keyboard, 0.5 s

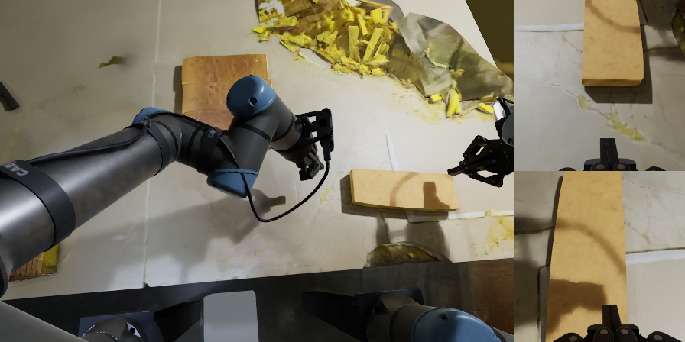R 512 637 249, -46 89 -3, 3 5 100, 0. L 173 637 259, 58 81 -7, -5 -6 -100, 0. Camera 744, 3 93 36, 100 -3 0

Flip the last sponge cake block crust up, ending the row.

R> d65 r6 s31 i2 e1 j1 L> d61 r6 s26 i2 e1 l2 x1
